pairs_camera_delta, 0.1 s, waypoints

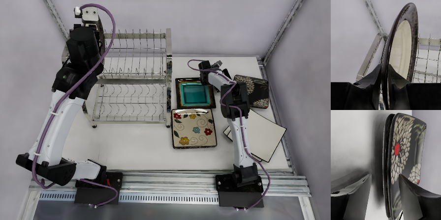R 366 -128 1151, 83 -4 56, 53 -29 -80, 46. L -274 -237 689, -36 -76 54, 90 -13 42, 11. Camera 968, 0 -50 -87

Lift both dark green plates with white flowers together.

R: position x=+33 y=+3 z=-6 rotation rx=-0.7 ry=+1.9 rz=-1.5 grip=+1 | L: position x=+1 y=-3 z=+3 rotation rx=+0.8 ry=+0.5 rz=-0.9 grip=-11
